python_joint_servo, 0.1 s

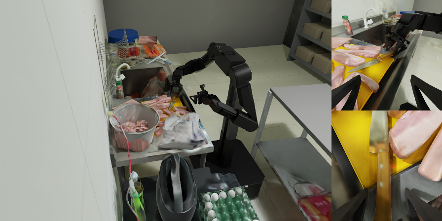R joints -9 46 22 -109 -50 33 64, 336 -202 216, 25 48 -84, 89 -46 0, 58. L joints -14 -15 -12 133 32 -36 -45, 239 23 334, 48 -85 -23, -87 -50 1, 79. Camera 767 1511 1325, -17 -79 -59, -98 20 0
right.servo_j([-0.162, 0.808, 0.390, -1.903, -0.876, 0.573, 1.125])
right.gripper.move(0.058)
left.servo_j([-0.249, -0.255, -0.204, 2.323, 0.564, -0.620, -0.788])
left.gripper.move(0.079)

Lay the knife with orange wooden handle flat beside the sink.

right.servo_j([-0.156, 0.798, 0.394, -1.894, -0.869, 0.579, 1.111])
right.gripper.move(0.057)
left.gripper.move(0.080)
